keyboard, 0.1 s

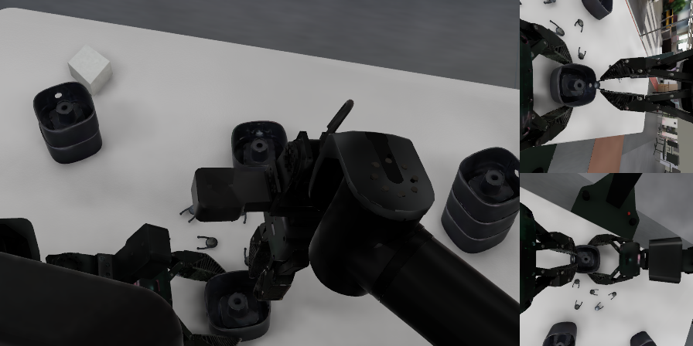R -1 866 432, -30 95 -4, -16 -1 99, 20. L -28 945 427, 81 57 14, 16 0 -99, 80. Camera 951, 0 83 56, 100 0 0

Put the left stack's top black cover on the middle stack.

R> d1 f4 x20 L> x40
